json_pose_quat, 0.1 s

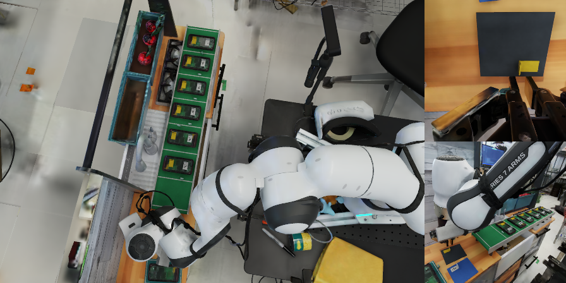R 692 283 40, 19 0 -98, 2 100 0, 15. Camera 455 201 1291, 5 -24 -97, -98 -19 0
{"arm": {"position": [0.692, 0.283, 0.040], "rotation": [0.096, 0.008, 0.995, -0.001], "gripper": 0.015}}

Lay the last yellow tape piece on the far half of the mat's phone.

{"arm": {"position": [0.695, 0.284, 0.038], "rotation": [0.086, 0.012, 0.996, 0.000]}}
